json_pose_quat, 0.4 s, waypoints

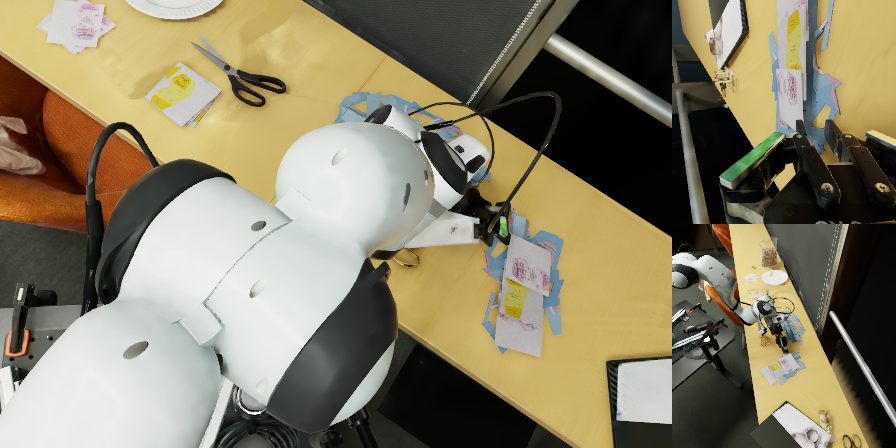R 431 -620 36, -30 -76 -58, 19 55 -82, 29. Camera 156 -197 852, 34 -16 -93, -5 -99 15
{"arm": {"position": [0.431, -0.620, 0.036], "rotation": [0.094, -0.154, -0.874, 0.450], "gripper": 0.029}}

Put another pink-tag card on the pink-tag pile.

{"arm": {"position": [0.417, -0.659, 0.033], "rotation": [0.079, -0.149, -0.874, 0.455]}}
